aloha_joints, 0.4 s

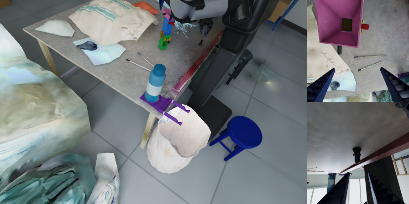R joints -37 -49 40 -66 -103 90 -29, 237 -194 85, -42 56 -72, -81 -59 2, 43. L joints -53 76 -23 -116 88 99 140, 362 261 323, 11 -11 -99, -97 18 -13, 101. Camera -246 1158 868, 29 -51 -81, -72 -67 17
[-0.928, 1.319, -0.409, -2.016, 1.531, 1.734, 2.444, 0.98, -0.644, -0.853, 0.701, -1.149, -1.796, 1.575, -0.501, 0.41]

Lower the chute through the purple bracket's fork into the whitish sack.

[-1.138, 1.204, -0.518, -1.853, 1.596, 1.802, 2.464, 0.99, -0.644, -0.853, 0.701, -1.149, -1.796, 1.575, -0.501, 0.41]
